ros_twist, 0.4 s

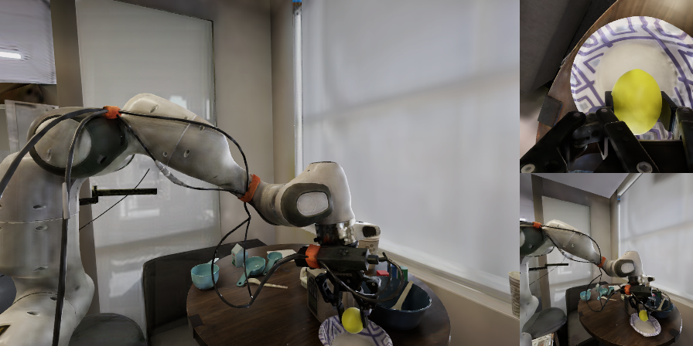R 571 -169 70, 8 -18 -98, -45 87 -20, 45. Camera 165 -555 427, 44 90 -7, 90 -44 -2

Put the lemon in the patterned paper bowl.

twist: {linear: {x: 0.001, y: 0.001, z: -0.058}, angular: {x: 0.00, y: 0.00, z: 0.00}}
gripper: {position: 0.006}
